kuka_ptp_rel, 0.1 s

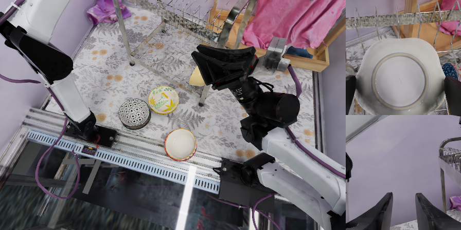R joints 41 53 22 69 -21 27, 170 -47 386, 30 76 58, 95 -28 -14, 24. L joints -23 102 124 -42 4 -3, 444 101 432, 85 -42 -32, -43 -90 4, 87. Camera -135 -64 705, 39 11 -91, 26 -96 0

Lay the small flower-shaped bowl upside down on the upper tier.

R: GRIP(24.1)
L: PTP_REL {A1 -0.05, A2 0.31, A3 0.11, A4 -0.19, A5 -0.05, A6 0.26}
L: GRIP(77.3)
